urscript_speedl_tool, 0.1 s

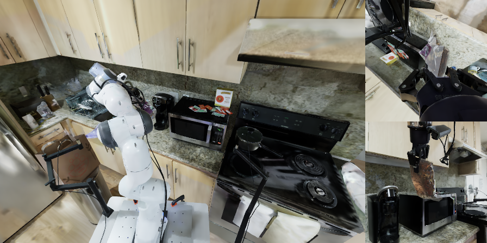R -320 508 990, 56 77 31, -83 54 15, 50. Camera 956, 0 57 82, 100 0 0

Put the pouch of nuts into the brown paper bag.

speedl(in_tool([0.041, 0.232, -0.084, -0.75, 0.23, 0.37]), a=5)
rq_move(224)
